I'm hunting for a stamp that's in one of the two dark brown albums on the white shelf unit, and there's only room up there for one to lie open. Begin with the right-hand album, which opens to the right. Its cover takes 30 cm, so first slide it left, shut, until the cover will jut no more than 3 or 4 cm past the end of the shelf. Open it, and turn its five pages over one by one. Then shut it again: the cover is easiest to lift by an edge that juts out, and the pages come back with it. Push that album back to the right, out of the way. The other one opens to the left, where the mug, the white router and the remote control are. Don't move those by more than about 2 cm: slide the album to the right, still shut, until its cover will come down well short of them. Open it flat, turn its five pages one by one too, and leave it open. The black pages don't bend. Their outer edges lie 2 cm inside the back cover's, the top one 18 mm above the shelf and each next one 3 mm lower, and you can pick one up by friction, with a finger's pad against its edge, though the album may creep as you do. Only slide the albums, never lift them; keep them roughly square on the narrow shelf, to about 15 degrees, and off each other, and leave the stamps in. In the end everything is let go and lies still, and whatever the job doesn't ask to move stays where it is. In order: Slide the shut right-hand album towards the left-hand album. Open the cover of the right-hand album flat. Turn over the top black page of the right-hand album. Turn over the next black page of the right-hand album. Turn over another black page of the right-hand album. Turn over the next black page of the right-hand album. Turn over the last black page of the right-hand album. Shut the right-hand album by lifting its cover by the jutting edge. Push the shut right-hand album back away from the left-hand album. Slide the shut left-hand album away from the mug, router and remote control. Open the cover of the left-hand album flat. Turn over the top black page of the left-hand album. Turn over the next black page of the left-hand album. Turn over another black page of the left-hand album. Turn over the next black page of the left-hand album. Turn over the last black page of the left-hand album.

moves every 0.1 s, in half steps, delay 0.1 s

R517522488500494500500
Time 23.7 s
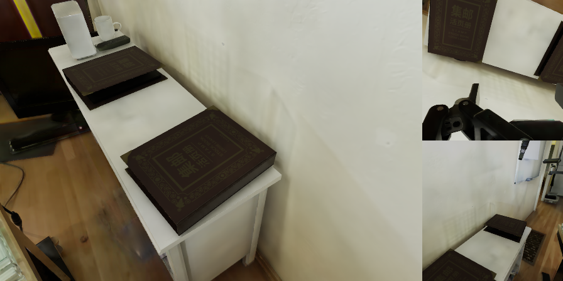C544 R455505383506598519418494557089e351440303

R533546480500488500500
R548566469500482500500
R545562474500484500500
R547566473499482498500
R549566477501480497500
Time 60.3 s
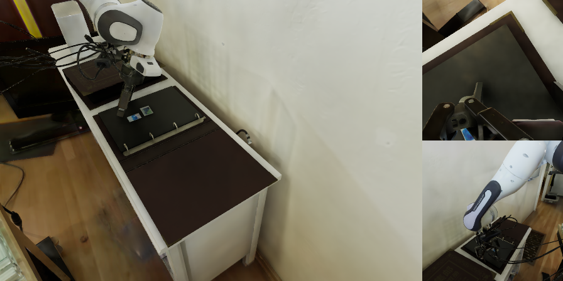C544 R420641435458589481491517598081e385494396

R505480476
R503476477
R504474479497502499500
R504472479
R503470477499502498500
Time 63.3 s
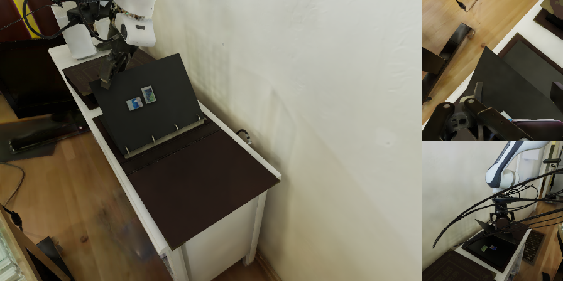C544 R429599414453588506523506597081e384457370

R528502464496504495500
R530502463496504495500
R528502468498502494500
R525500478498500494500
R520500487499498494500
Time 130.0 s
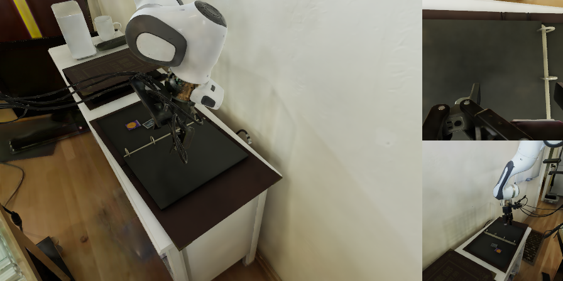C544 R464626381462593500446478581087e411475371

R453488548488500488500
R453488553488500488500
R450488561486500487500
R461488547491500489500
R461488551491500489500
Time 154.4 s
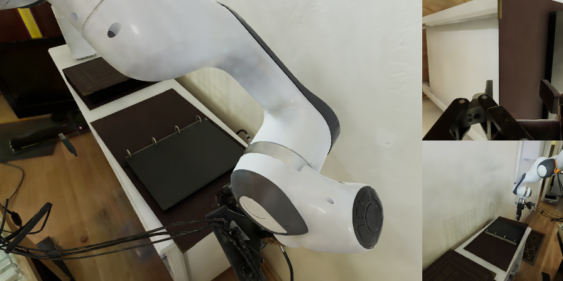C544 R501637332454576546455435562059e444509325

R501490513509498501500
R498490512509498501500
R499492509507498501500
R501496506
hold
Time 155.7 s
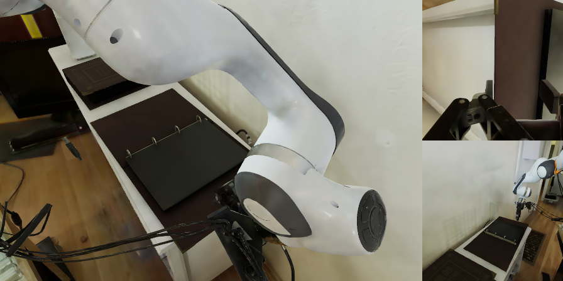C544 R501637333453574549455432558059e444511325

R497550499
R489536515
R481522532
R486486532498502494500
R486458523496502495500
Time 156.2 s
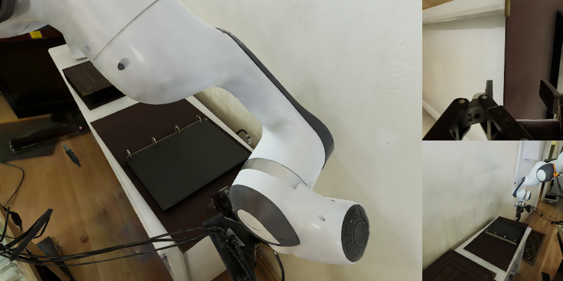C544 R498643336451572550456431557059e444514325

R485414520491500493500
R483382516485500491500
R471354523477498488500
R458336533473498488500
R454372529476498491500
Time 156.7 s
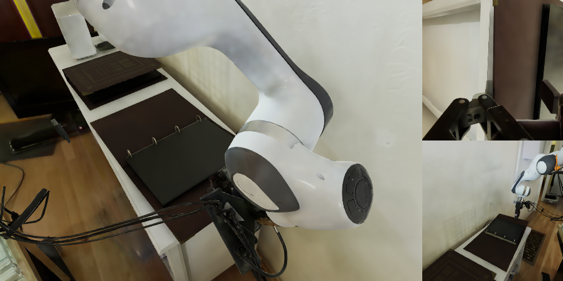C544 R499630339454575547453435559059e441501331

R440374539472498490500
R430378541468498487500
R418374553463498485500e379328554
R407364568461498484500
R419396554471500488500
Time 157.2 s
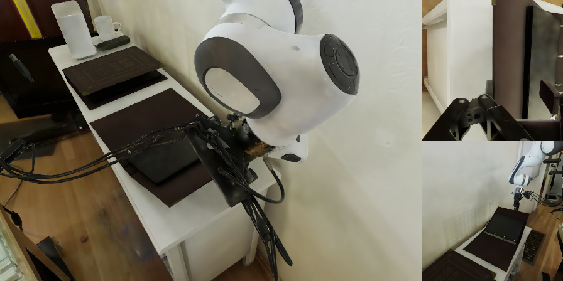C544 R495608347459585532447449568059e430477341

R412402564470500487500
R406410566467500484500
R406422566464500483500
R404430570466500482500
R407438568471500482500
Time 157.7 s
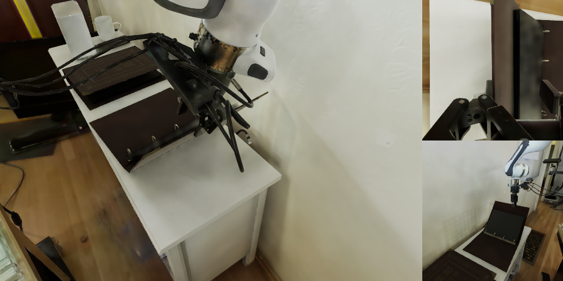C544 R484591360466593513442468575059e411459348

R428456544478500485500
R433464542478500485500
R435468541478502483500
R432468549475502482500
R440472543480502485500
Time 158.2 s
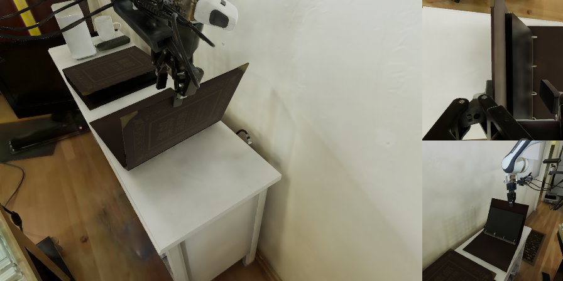C544 R474583372472596498440484578059e398450348

R438476548480500485500
R439480550480500483500
R437482557476500480500
R432486566474500474500
R430490571470500470500
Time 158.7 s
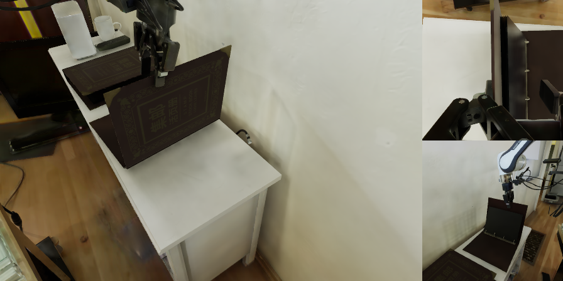C544 R464580383479596484439500579059e390447349

R441494560475500472500
R443496559477500473500
R446498558478500475500
R453498548479500476500
R450512552481500480500
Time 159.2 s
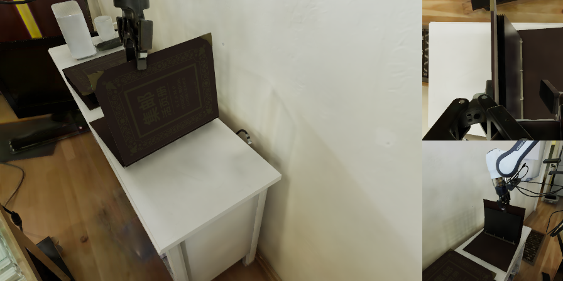C544 R453579396493595468441522577059e384447354

R452524555483500481500
R454532561484498483500
R470528546486498487500
R471532545486498487500
R470538548485500485500
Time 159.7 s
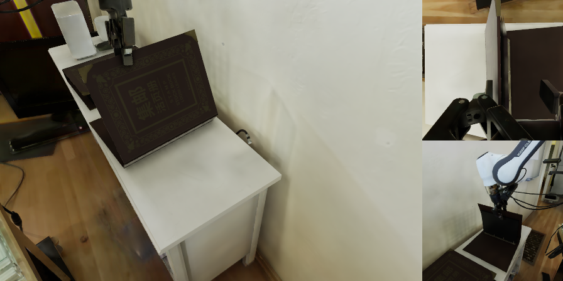C544 R443584407500592461442532575059e381450361

R465544554485500485500
R473534544487498486500
R473542544488498488500
R473548544488498488500
R471556549488498488500
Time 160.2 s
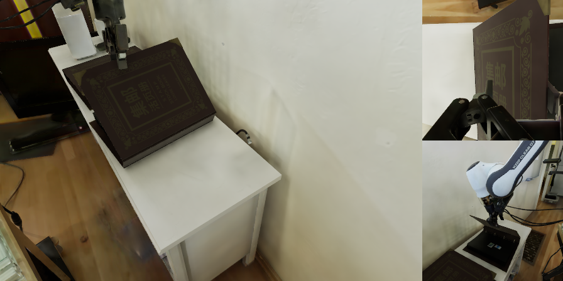C544 R436592416505589455444540573059e379456371

R478546540491500489500e494542548
R478554540491500489500e495548550
R478558540492500491500
R477566543492500491500
R486550532492500491500
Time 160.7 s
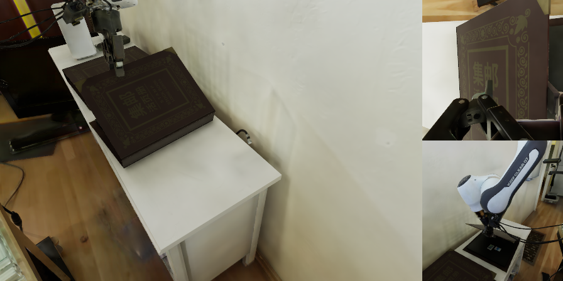C544 R430603424509587452445545571059e378464380

R485556530494500492500
R485562530494500492500
R484570533495500493500
R485582530498500494500
R487590530
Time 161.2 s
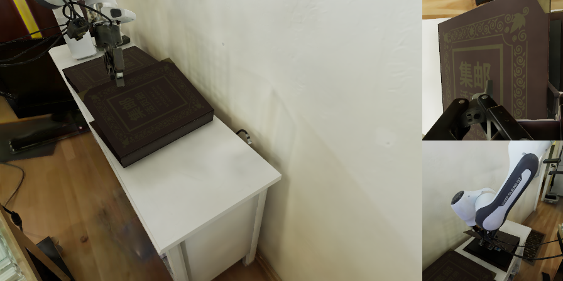C544 R426615429511585449446548569059e377474388

R492570523
R492560523
R491548524
R484532535
R476520545
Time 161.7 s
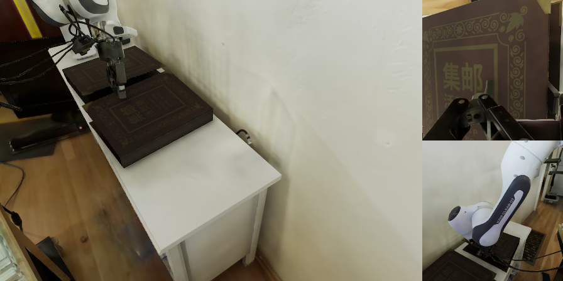C544 R424627432511584447446550568059e377484394

R478510540
R481470532
R483434522
R486436513
R487446506
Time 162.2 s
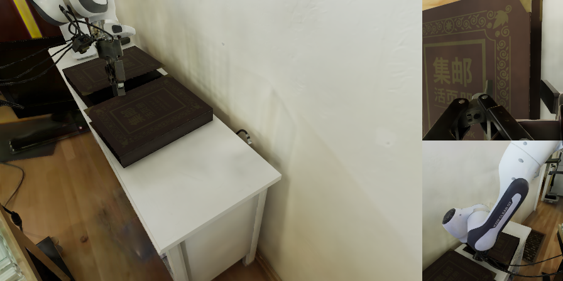C544 R421627438512585449446549569059e377486395

R488464498
R490478491
R489486489
R491488489
R492488492
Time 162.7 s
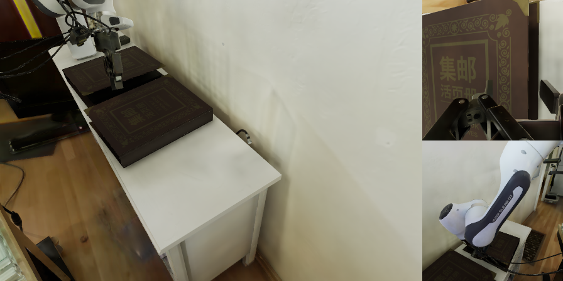C544 R420623439512585449447549569059e376484394

R496490495
R501494497
R504498498
R504500500
R503504503
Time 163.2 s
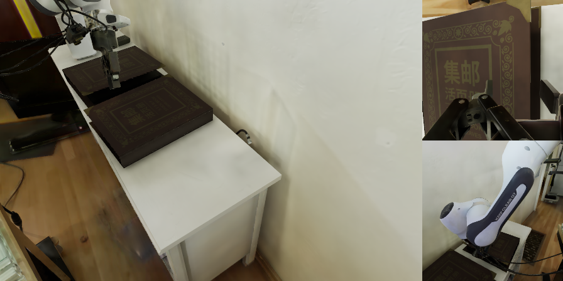C544 R419621438513585448447550569059e375482393

R502504504
R502504504
R502504504
R502504504
R502504504
R502504504
R502504504
R502504504
R502504504
R502504504
R502504504
R502504504
R502504504
R503504501
R503504501
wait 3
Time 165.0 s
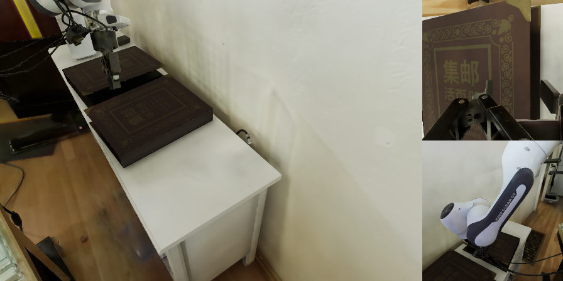C544 R419621438513585449447550569059e375482393

hold
hold
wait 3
R500480500498486505500
R500462500498472512500
R497456499501460517500
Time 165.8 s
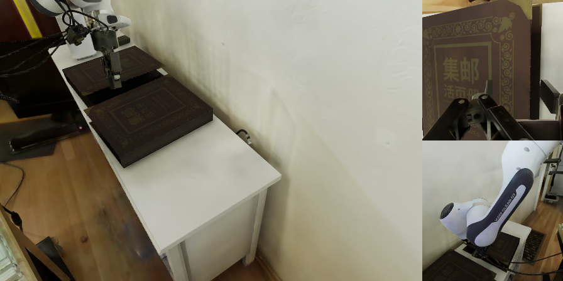C544 R420621439514585449444549567059e375482393

R497454497502456521500
R494462492501454523500
R494472487502454525500
R495482489502452525506
R496488491502452525506
